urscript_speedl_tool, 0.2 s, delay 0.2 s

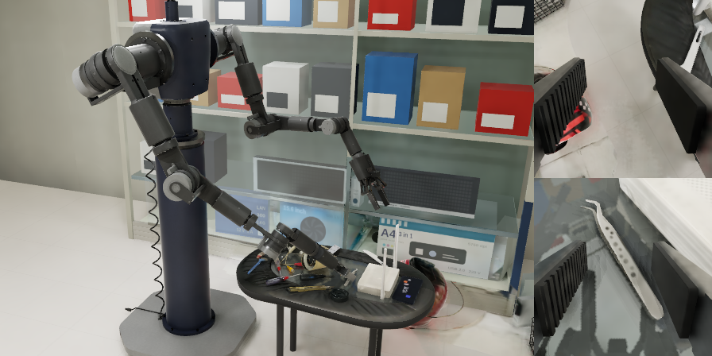R 264 924 1602, 63 67 39, 54 -1 -84, 45. L 419 784 1860, 41 79 -46, -74 0 -67, 49. Camera 947, 0 34 94, 100 0 0

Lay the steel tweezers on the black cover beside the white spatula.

speedl(in_tool([-0.008, -0.003, 0.004, 0.00, 0.00, 0.00]), a=5) # right
rq_move(96) # right
speedl(in_tool([0.000, 0.000, 0.000, 0.00, 0.00, 0.00]), a=5) # left
rq_move(84) # left
